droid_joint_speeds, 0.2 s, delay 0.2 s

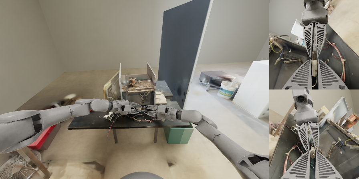R joints -49 -24 -22 -62 -13 33 40, 507 -10 84, 51 82 -27, 73 -25 64, 16. L joints 17 46 76 -69 3 -29 -18, 519 21 80, 45 -76 -46, -61 12 -79, 19. Base. Camera -118 26 615, 87 4 -50, 4 -100 -2

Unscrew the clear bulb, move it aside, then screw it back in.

[0.13, -0.20, -0.22, -0.15, -1.32, 0.11, -1.16, 0.92, 0.00, 0.00, 0.00, 0.01, 0.00, -0.01, 0.00, 1.00, 0.000, 0.000, 0.00]
